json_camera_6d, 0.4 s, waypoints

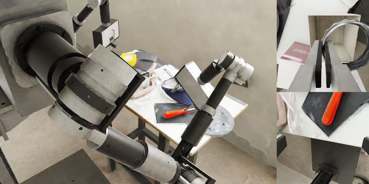R 163 31 1005, -31 43 84, 54 81 -22, 81. L -143 -167 1236, 0 79 61, -43 56 -71, 3. Camera 795, 0 -78 -62
{"right": {"position": [0.163, 0.031, 1.005], "rotation": [0.781, -0.388, 0.489, 0.539, 0.814, -0.216], "gripper": 0.081}, "left": {"position": [-0.143, -0.167, 1.236], "rotation": [0.904, 0.262, -0.337, -0.427, 0.556, -0.713], "gripper": 0.003}}

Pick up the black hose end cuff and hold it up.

{"right": {"position": [0.204, 0.084, 0.985], "rotation": [0.780, -0.393, 0.486, 0.624, 0.533, -0.571], "gripper": 0.082}, "left": {"position": [-0.150, -0.154, 1.254], "rotation": [0.904, 0.266, -0.334, -0.427, 0.552, -0.716], "gripper": 0.000}}
